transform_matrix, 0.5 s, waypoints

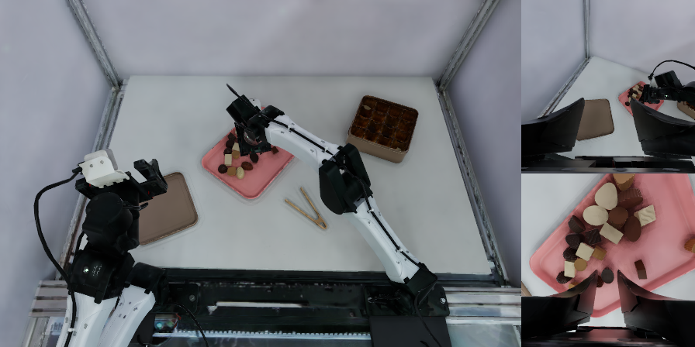R 440 79 37, 48 13 -87, 24 -97 -1, 34. L 213 324 296, 97 22 -7, 23 -95 21, 90. Camera -178 35 946, 51 2 -86, 2 -100 -1
right matrix: 0.843 0.240 0.482 0.440 0.205 -0.971 0.126 0.079 0.498 -0.008 -0.867 0.037; gripper: 0.034
left matrix: 0.020 0.229 0.973 0.213 0.221 -0.950 0.219 0.324 0.975 0.211 -0.070 0.296; gripper: 0.090

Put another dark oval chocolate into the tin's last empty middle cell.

right matrix: 0.858 0.249 0.450 0.431 0.210 -0.968 0.135 0.076 0.469 -0.021 -0.883 0.026; gripper: 0.035
left matrix: 0.019 0.229 0.973 0.213 0.221 -0.950 0.219 0.324 0.975 0.211 -0.069 0.296
